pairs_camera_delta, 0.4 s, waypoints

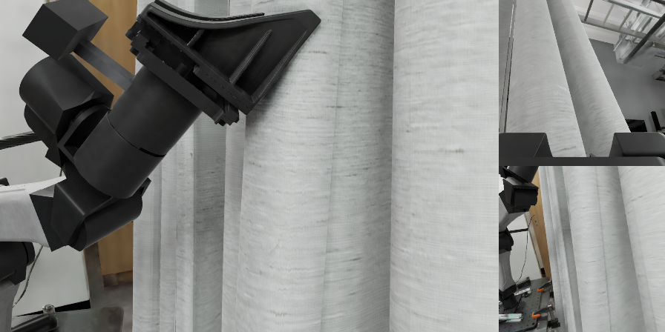R 39 -105 342, 65 -71 -26, 7 40 -92, 15. Camera 708, 0 -92 -38

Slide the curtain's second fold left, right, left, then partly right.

position x=+8 y=+11 z=+8 rotation rx=+1.7 ry=-0.6 rz=+4.8 grip=-15
